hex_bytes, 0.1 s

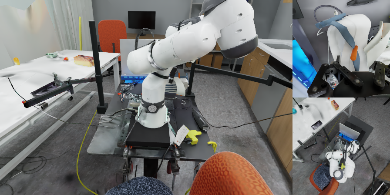R 158 425 979, -19 97 -15, -22 -19 -96, 79. Camera 563, 0 48 88, 100 -1 0

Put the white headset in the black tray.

8018058048008008008EE
